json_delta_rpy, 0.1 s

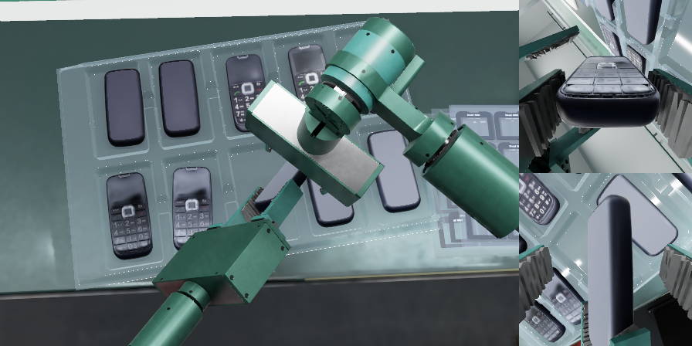R 429 -56 123, 25 4 -97, -61 -77 -19, 78. L 388 -22 115, 79 -56 -26, 17 61 -77, 53. Camera 25 6 1051, 39 -1 -92, -3 -100 0

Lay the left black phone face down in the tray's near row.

{"right": {"grip": 0.97}, "left": {"position": {"x": -0.5, "y": -0.4, "z": 0.1}, "rotation": {"roll": 10.3, "pitch": -6.7, "yaw": -4.0}, "grip": 0.53}}
